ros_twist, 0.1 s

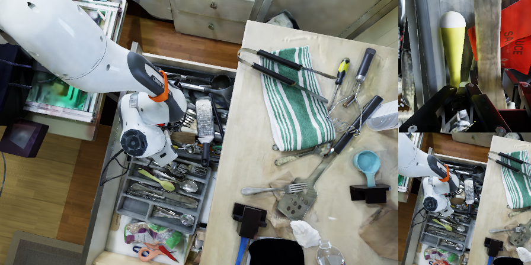R 391 -241 -159, 11 16 -98, 5 98 17, 37. Camera 517 -305 750, -2 11 -99, 98 18 0

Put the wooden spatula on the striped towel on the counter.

twist: {linear: {x: 0.000, y: 0.000, z: 0.000}, angular: {x: 0.00, y: 0.00, z: 0.00}}
gripper: {position: 0.000}
